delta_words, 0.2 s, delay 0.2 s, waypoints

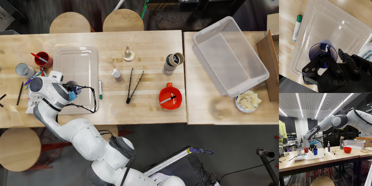R -423 1328 197, 11 99 6, -86 12 -50, 34. Camera 1401, 0 99 14, 100 0 0

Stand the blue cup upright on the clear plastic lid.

R left 1 up 12 near 2 tipaway 0 open 6
